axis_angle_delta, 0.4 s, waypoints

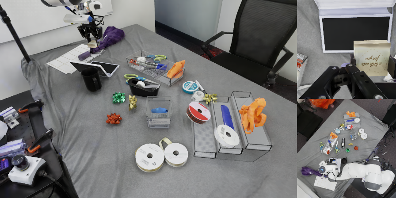R 566 273 152, 2 -2 -100, -58 82 -3, 49. Camera 274 -721 606, 39 63 -67, 82 -57 -5

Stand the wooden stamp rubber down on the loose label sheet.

position: -12.2 11.8 -0.7; rotation: 0.53 0.65 0.54 2.0; gripper: 0.9
